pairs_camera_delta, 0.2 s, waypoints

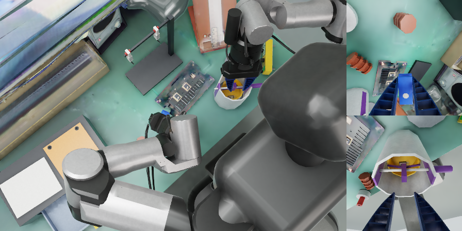R 213 -88 1077, 2 54 84, 100 -7 2, 36. L -38 21 1055, -26 -16 95, -88 -37 -30, 24. Camera 1202, 0 -19 -98

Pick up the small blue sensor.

R: position x=-10 y=-45 z=-22 rotation rx=+12.0 ry=-3.1 rz=+1.7 grip=-1 | L: position x=-1 y=+0 z=-1 rotation rx=+0.2 ry=+0.1 rz=-0.2 grip=-24
